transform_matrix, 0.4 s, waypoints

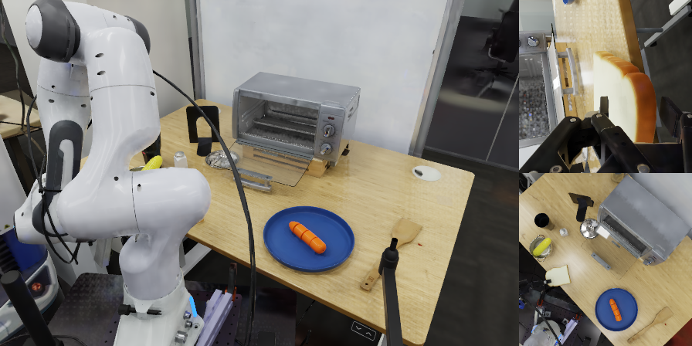R 281 98 14, 52 -79 -34, -19 29 -94, 56. Camera -505 -272 736, 82 9 -56, 11 -99 0
matrix: -0.836 -0.187 0.515 0.281 -0.548 0.286 -0.786 0.098 -0.001 -0.940 -0.342 0.014; gripper: 0.056

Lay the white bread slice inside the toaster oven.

matrix: -0.835 -0.189 0.517 0.280 -0.551 0.287 -0.784 0.099 -0.001 -0.939 -0.343 0.014; gripper: 0.015
